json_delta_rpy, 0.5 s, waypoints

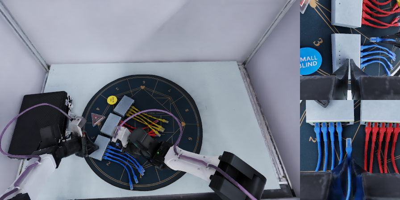R 257 138 38, 27 74 -62, 94 -34 1, 6. L 257 267 45, 49 -58 -66, -28 -81 51, 0. Camera 63 48 837, 47 -2 -88, 0 -100 2

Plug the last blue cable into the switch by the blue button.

{"right": {"position": {"x": -1.6, "y": 8.1, "z": 6.2}, "rotation": {"roll": 2.1, "pitch": 0.0, "yaw": 1.0}, "grip": 0.00}, "left": {"position": {"x": -17.8, "y": 3.8, "z": -15.2}, "rotation": {"roll": 2.5, "pitch": 5.6, "yaw": 1.1}}}
